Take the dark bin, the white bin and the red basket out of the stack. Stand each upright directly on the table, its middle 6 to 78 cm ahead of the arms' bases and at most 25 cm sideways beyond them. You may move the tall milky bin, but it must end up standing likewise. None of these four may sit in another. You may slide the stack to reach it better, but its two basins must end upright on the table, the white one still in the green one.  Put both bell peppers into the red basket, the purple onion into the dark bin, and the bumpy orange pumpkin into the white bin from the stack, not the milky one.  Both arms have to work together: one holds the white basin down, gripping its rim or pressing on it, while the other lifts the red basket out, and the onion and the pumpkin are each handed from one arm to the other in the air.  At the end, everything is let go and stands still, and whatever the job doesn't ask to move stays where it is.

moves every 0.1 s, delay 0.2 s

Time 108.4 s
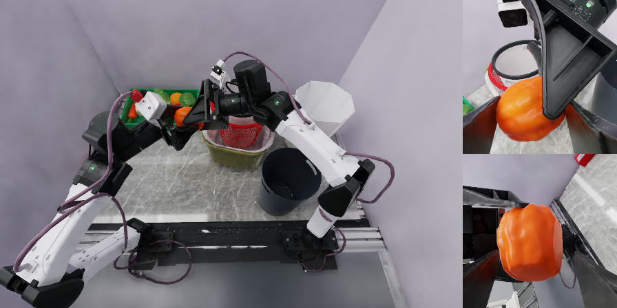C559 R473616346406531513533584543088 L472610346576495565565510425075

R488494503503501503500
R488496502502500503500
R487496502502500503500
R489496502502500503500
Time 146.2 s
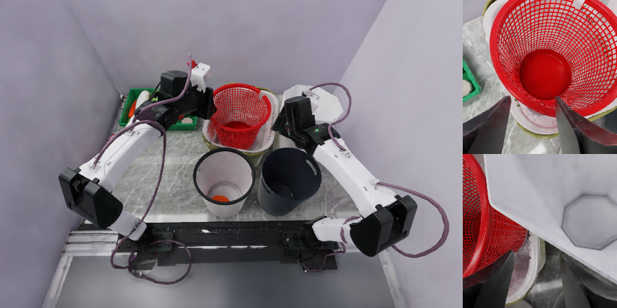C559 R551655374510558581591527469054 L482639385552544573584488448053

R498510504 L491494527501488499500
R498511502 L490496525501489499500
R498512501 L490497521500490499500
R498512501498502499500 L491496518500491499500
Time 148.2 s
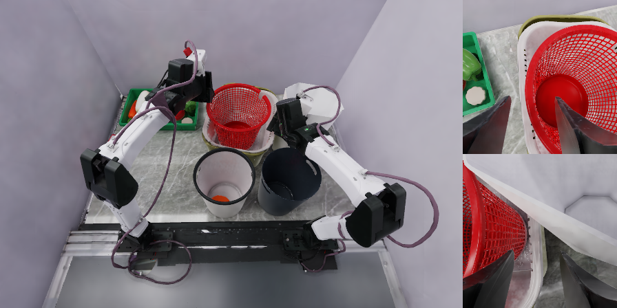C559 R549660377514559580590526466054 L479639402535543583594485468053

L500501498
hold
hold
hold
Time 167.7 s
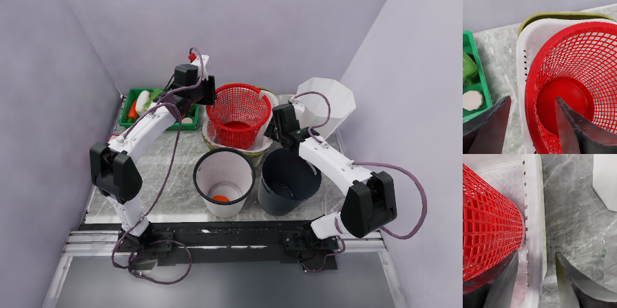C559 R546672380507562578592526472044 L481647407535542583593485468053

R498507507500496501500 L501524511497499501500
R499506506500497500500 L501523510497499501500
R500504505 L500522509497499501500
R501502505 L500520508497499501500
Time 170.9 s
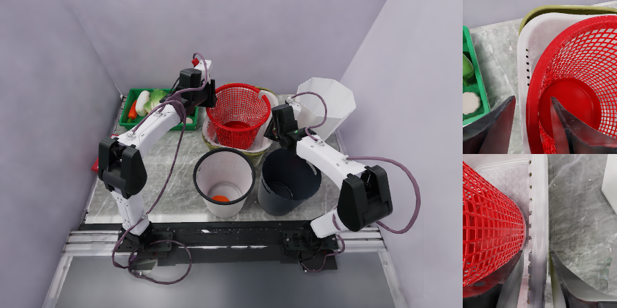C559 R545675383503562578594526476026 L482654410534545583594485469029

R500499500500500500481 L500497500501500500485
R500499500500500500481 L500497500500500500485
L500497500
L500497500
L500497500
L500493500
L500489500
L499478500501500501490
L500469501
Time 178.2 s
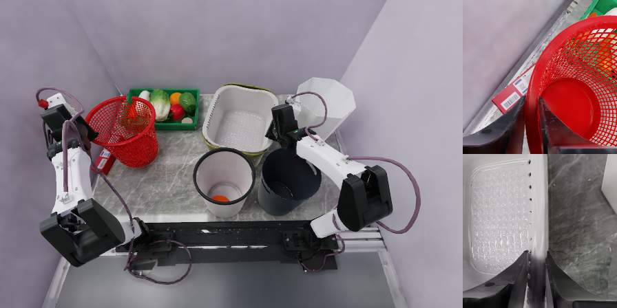C559 R545675383503562578593526475020 L371655366453549573580489559015

L500503507505503501490
L500503507505503501490
L501506507505503501490
L501509506504503501490
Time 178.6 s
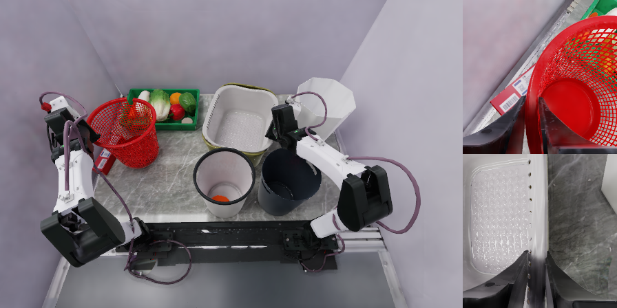C559 R545675383503562578593526475020 L371657367452547574580489558015

L502509506504503501490
L501505506504503501490
L502504505503503500490
L502504504502503500490
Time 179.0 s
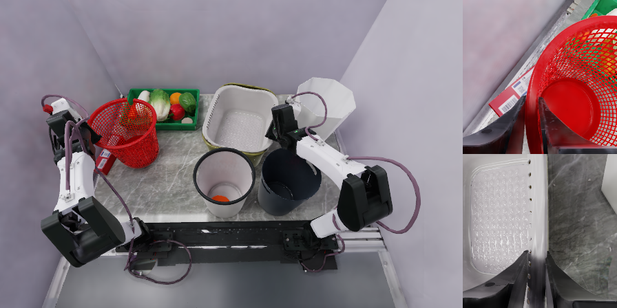C559 R545675383503562578593526475020 L371659367452546575581489558015

L502504504502502500490
L502504504502503500490
L502504504502502500490
L502504504
L501503502
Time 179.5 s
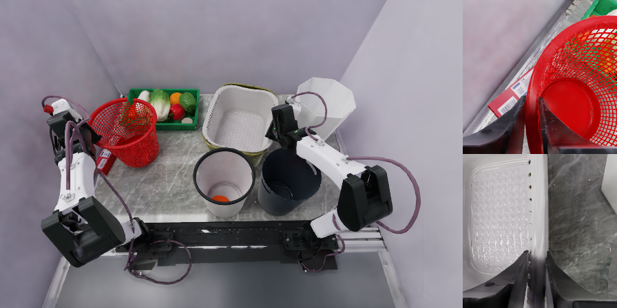C559 R545675383503562578593526475020 L371659367453545576581488558015

L501503501
L500502500
L500502500
L500502500
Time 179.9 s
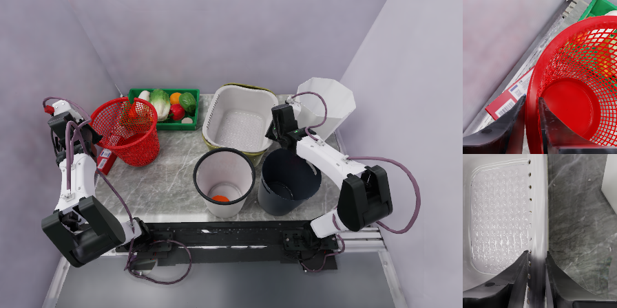C559 R545675383503562578593526475020 L371659368454543577582487556015

L500502500
L500502500
L500502500
L500502500
hold
L500502500
L500502500
L500502500
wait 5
R500500500500500500523 L500502500499500500527
R500500500500500500523 L500502500499500500527
R500500500500500500521 L500502499499500500525
hold
hold
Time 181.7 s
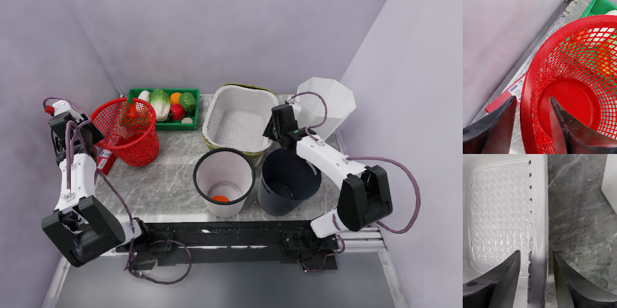C559 R545675383503562578593526475041 L371660368454544577582487556041

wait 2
R501494497 L501494496
R503488494 L502487493
R507472486 L507474491
R511458478 L512459489500501501500
R515450474 L518451499502502502508
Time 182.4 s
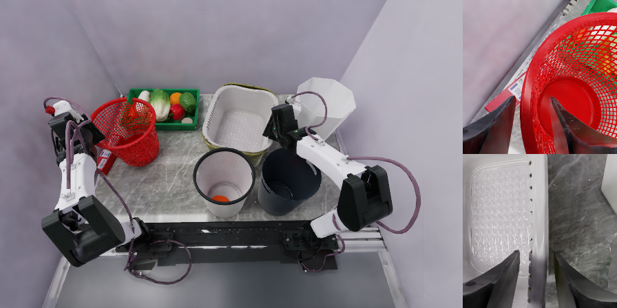C559 R545674383503563578593526475041 L371661368454545576582487556041

R517451471 L523454507502502503508
R518461470497500499500 L530467515500503503506
R517472469494499498500 L532480521498502502509
R516476469493498498500 L529486525498501502509
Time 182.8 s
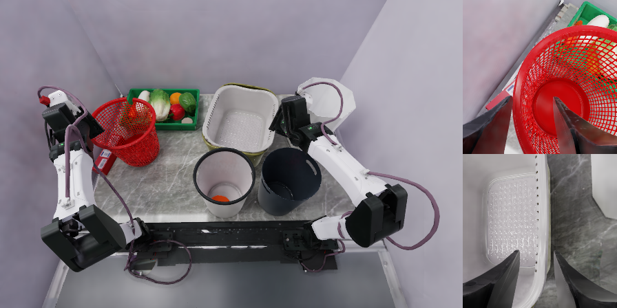C559 R549655377503558582592529476041 L378648369457543579585489552049

R516475469494498498500 L527489529498500502506
R512483474495498498500 L518491521
R509488478495498498500 L518488522500498502508
R507493481495498498500 L519486524501497503508
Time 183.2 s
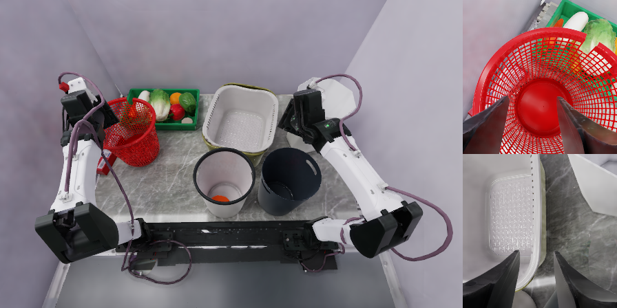C559 R553646372504559581592529475041 L387647377460544581587492548057

R507494483495498498500 L525484530501499503506
R506495486496498499500 L520486525501499503500
R504497489497498499500 L518488524501498503508
R502500491497498499500 L518488525502498503508
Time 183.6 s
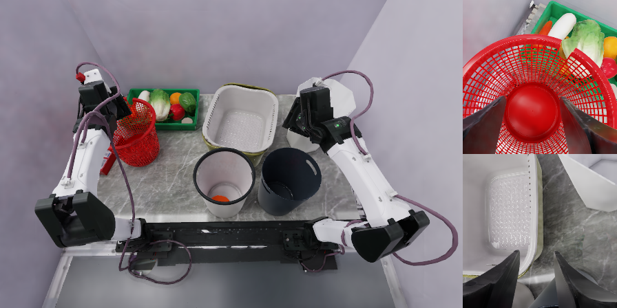C559 R555642368504560580593527475041 L395646386461544581589495545065

R501502493 L523487532502499503506
R500502494 L520489526502499502500
R500501495 L519490527503498502507
R500500496 L519490528503498503507
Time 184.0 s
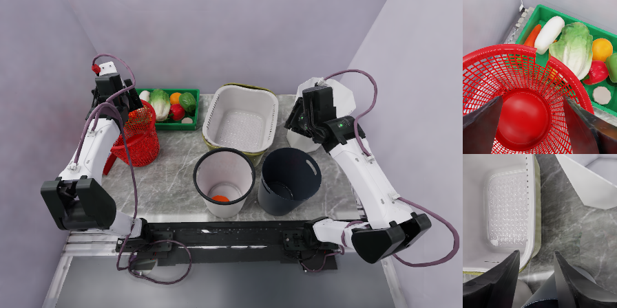C559 R555641366504562579593526475041 L404646396462544582590498543072

R500500497 L523488535504499503505
L520489529504499502500
L519492529504499502507
L519491530505499502507
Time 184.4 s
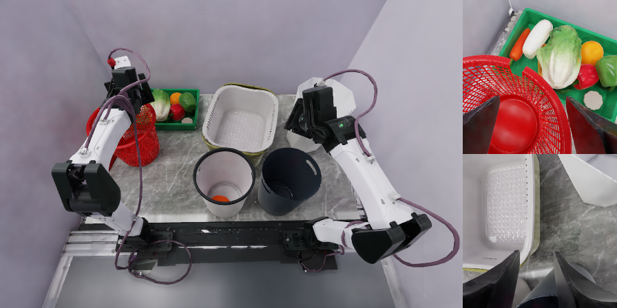C559 R555642365503563578593526476041 L411648405463544582591501541079

L524489537506500503505
L521490530506500502500
L521494529505500502500
L520495530506500503500
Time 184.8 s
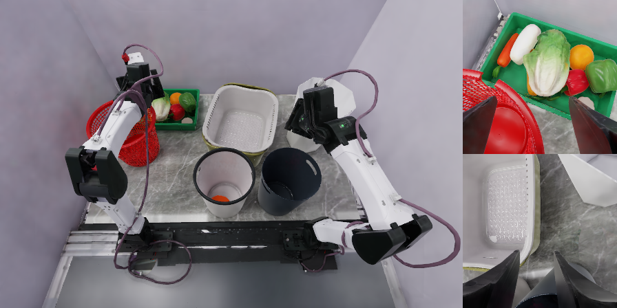C559 R555641365503563578593526476041 L418651414464544583592503539085

L523494536507500503500
L521494530506500503500
L522498529505500503500
L522498529505500503500
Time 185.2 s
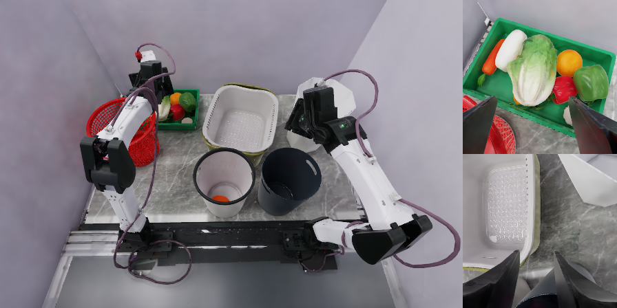C559 R555641365503563578593526476041 L424655422465542584593504537085

L524498534506500503500
L521497527506500503500
L522502525505500503500
L523503525505500503500
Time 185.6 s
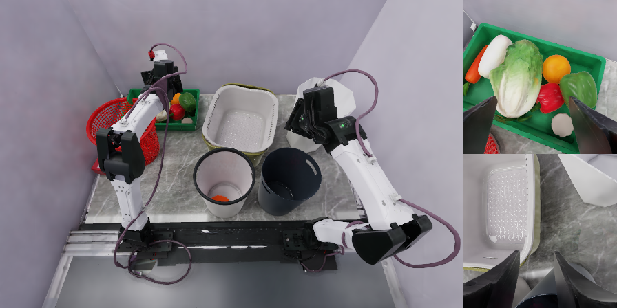C559 R555641365503563578593526476041 L431659431466541585594505535085

L524500529506501503500
L522499525506501503500
L520501520505500503500
L516497516505500502500
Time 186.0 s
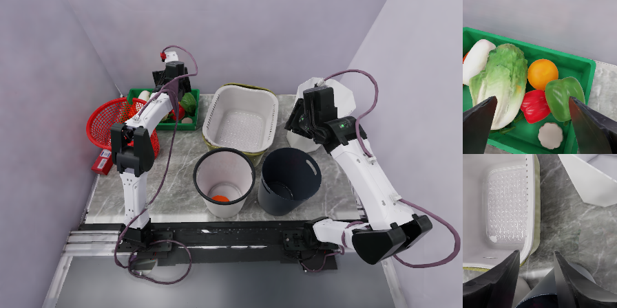C559 R555641365503563578593526476041 L437664437467540586594507533085

L514492516506499502500
L512491514506499502500
L511491512505499502500
L510492510505499501500
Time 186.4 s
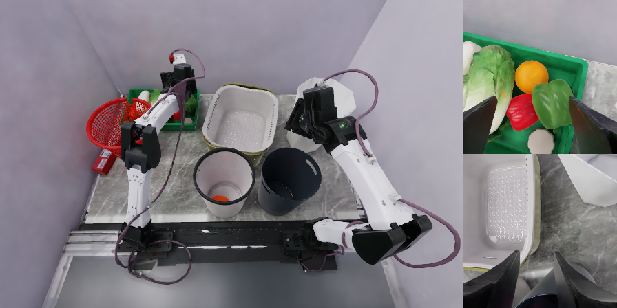C559 R555641365503563578593526476041 L442669441468539586595508531085

L509492509504499501500
L509491508504499501500
L509491508504499501500
L509492506504499502500
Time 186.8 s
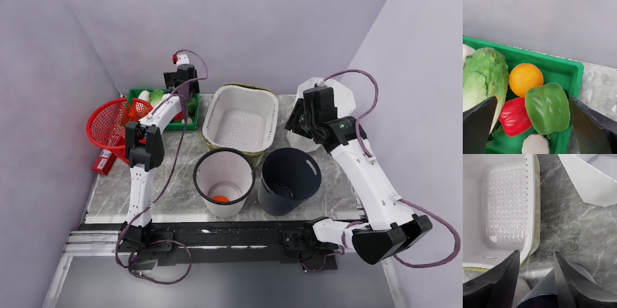C559 R555641365503563578593526476041 L444670444468537587595508531085

L507492504503499502500
L506491503503499501500
L504488503504499501500
L503487503504499501500
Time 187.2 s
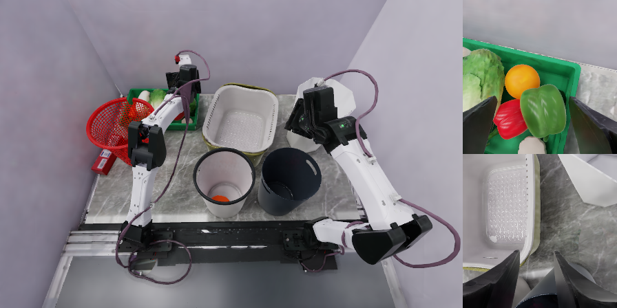C559 R555641365503563578593526476041 L446672445468537587595509530085

L503487503504499501500
L503487503504499501500
L503488503503499500500
L503491502
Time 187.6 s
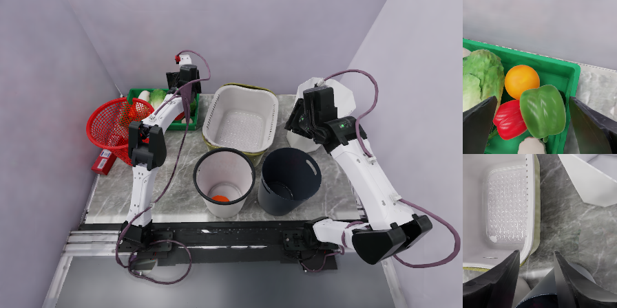C559 R555641365503563578593526476041 L446671445468537587595509531085

L502497501
L500503499
L499505499
L499504499
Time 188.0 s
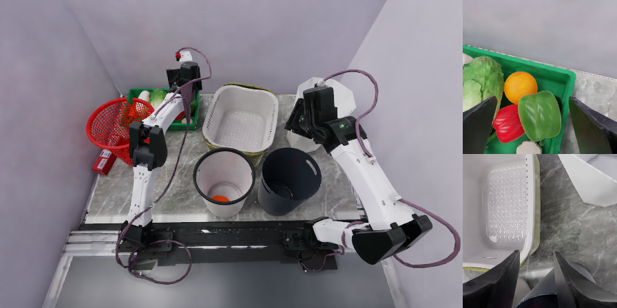C559 R555641365503563578593526476041 L447667446468533589595508532085

L499504499
L499503499
L499503499
L499503499
L499503499
L499503499
L499503499
L500503499
L500503499
L500502499
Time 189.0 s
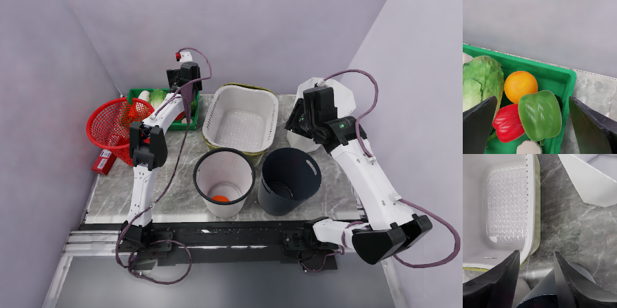C559 R555641365503562578593526476041 L447668446467534588595508532085

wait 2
L500506500500498499500
L500510501500496498500
L500521501499491496500
L501530502498486494500
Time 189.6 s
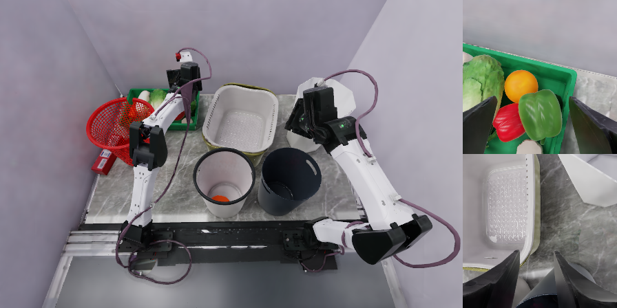C559 R555641365503562578593526476041 L447668446467534588594508532085

L501533502498484494500
L502532501498485494500
L501519498498489496500
L499514497498492498500
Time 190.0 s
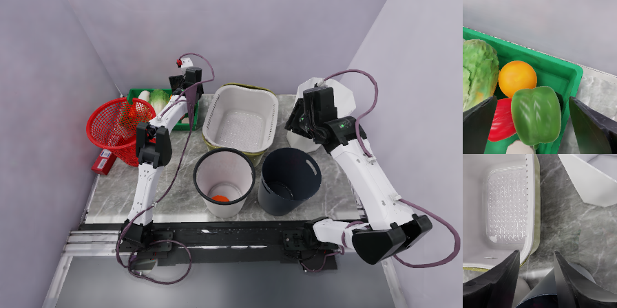C559 R555641365503562578593526476041 L447679447460539583591506541085

L498510498499494499500
L499509498499495499500
L499506500500497500500
L499506500
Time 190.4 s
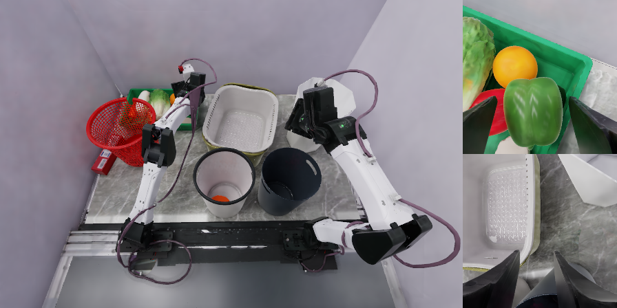C559 R555641365503563578593526476041 L446687447455543578588506547085

L499504500500498500500
L499505500
L499507500500498500500
L499508500499498501500
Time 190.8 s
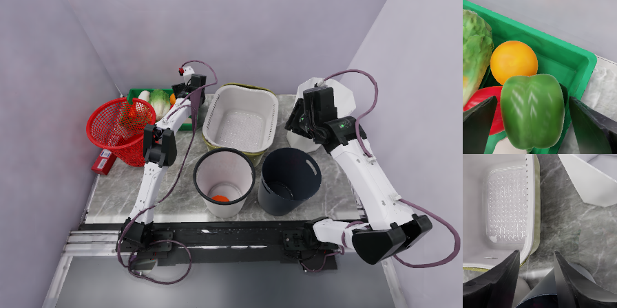C559 R555641365503563578593526476041 L446690447455545577588507547085

L499506500
L499505500
L499501500
L499497501
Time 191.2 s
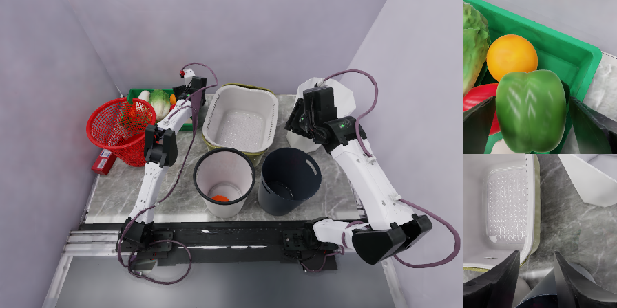C559 R555641365503563578593526476041 L446694446454546576588509547085

L499496501
L499496501
L499496501
L499496501
L499496501
L499496501
L499496501
L500497501
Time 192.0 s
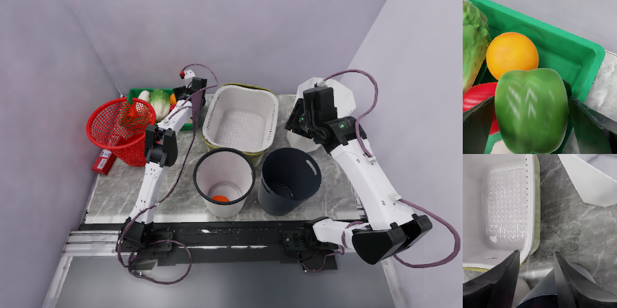C559 R555641365503563578593526476041 L446694446454546576587509548085

L501497501
L501498501
L501498501
hold
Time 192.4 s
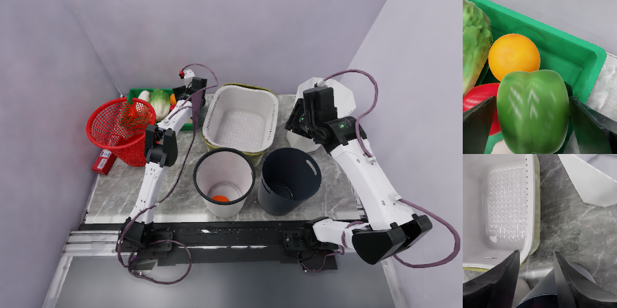C559 R555641365503563578593526476041 L446694446453545576587508549085

hold
hold
L501499500499500500460
L501499500499500500460
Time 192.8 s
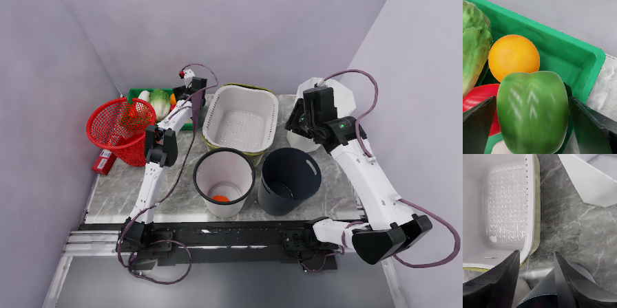C559 R555641365503563578593526476041 L446694447453545576587508549085

L501499500499500500460
L500501498499500500460
L500502498498500500460
L500502498499500500460
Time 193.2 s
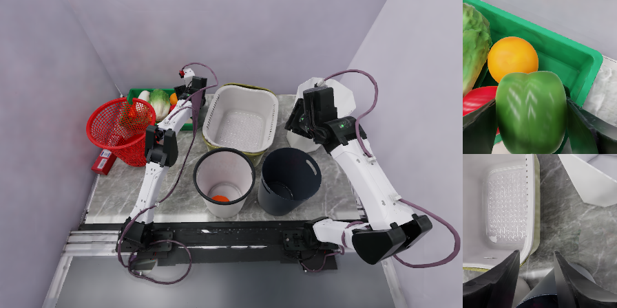C559 R555641365503562578593526476041 L446693447453545576587507549071

L500496498
L500490499501501500490
L500475498503501500490
L500459498505501499490
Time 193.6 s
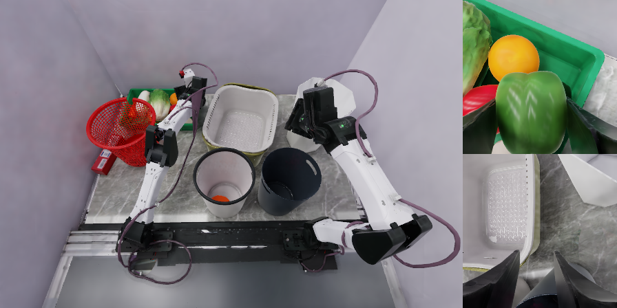C559 R555641365503562578593526476041 L446694447453545576587508549071

L499440493506501499490
L498421488508501498490
L498423490509501498490
L496417478507501497490
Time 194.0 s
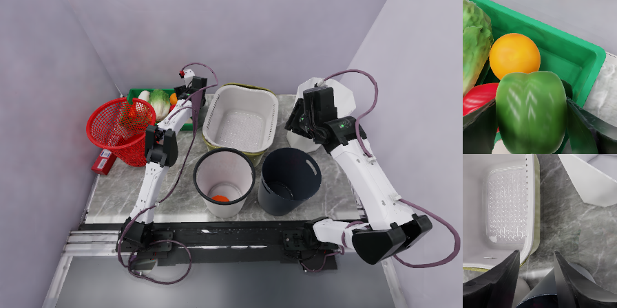C559 R555641365503562578593526476041 L446691445453546575587509549071

L492423467504501498490
L489432452498502498490
L488431445496502497490
L487430442496503496490
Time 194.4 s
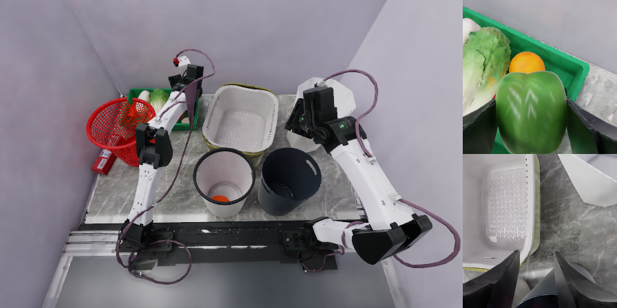C559 R555641365503563578593526476041 L444670439454543577587505549071

L486433440495503495490
L483443436493504495490
L480451435491504494490
L474458434489504494490
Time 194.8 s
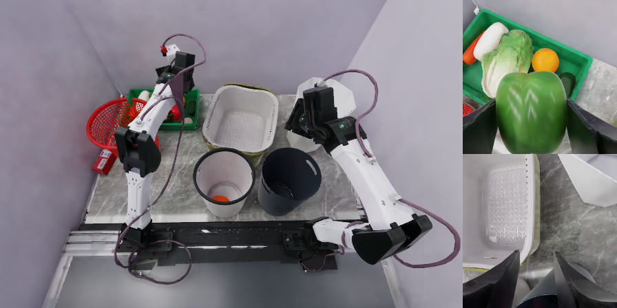C559 R555641365503563578593526476041 L440648424456546577587503548071

L470461434488504493490
L464470441488503493490
L463474448490503492490
L466475454492503492490
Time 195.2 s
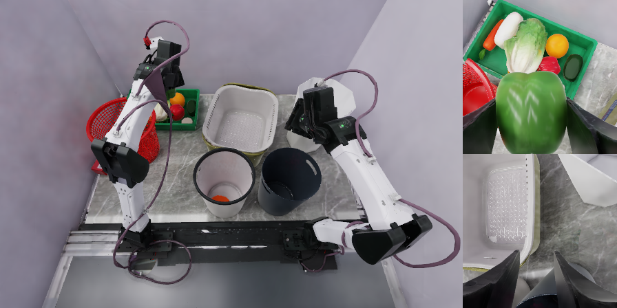C559 R555641365503563578593526476041 L435637409460554574589504546071

L477479465495503493490
L476482468495504492490
L472487469494505491490
L464488467493505489490
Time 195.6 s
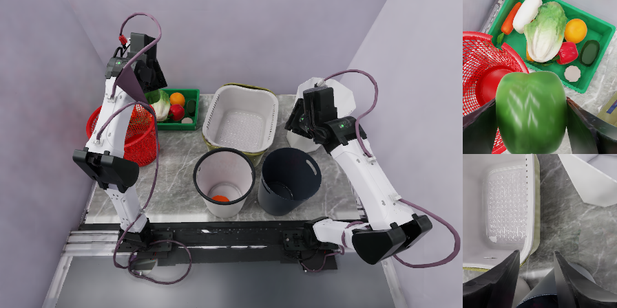C559 R555641365503563578593526476041 L424632397463563568589502547071

L470487472496505492490
L474491474497506490490
L479496477497507489490
L479502480496507488490
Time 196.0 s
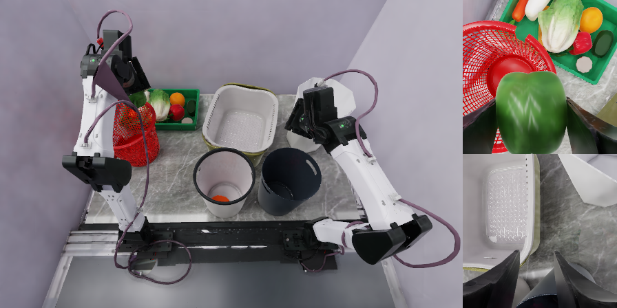C559 R555641365503563578593526476041 L412632391467571563588498548071

L477506482495506489490
L487505486496506492490
L495506489497507492490
L497506491498506493490
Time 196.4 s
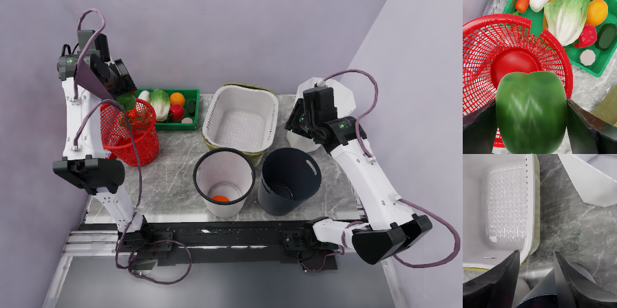C559 R555641365503563578593526476041 L403633387474576560587492548071

L496507493498506492490
L493508492498504493490
L493508493498504494490
L496509494497504494490
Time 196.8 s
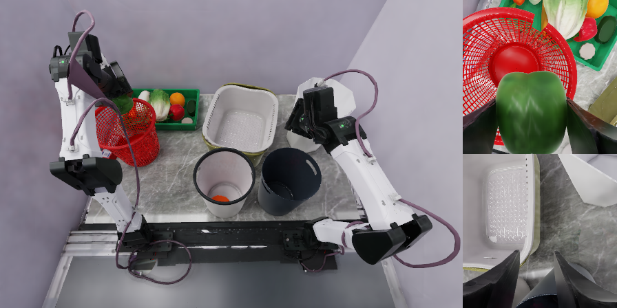C559 R555641365503563578593526476041 L403634386480578559588488546071

L497508494498505495490
L497508495498504495490
L497509496498504495490
L499507496498504496490
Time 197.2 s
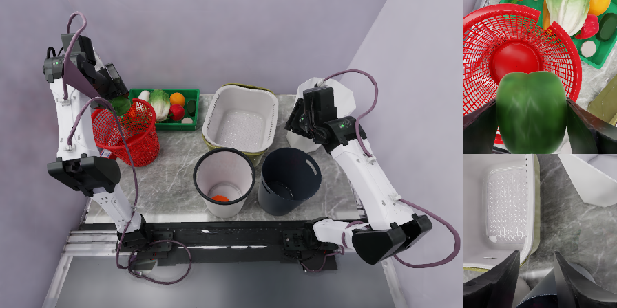C559 R555641365503563578593526476041 L401636385483579558588486546071

L500507497498504497490
L501507497498503497490
L500507497499503497490
L500507497499503497490
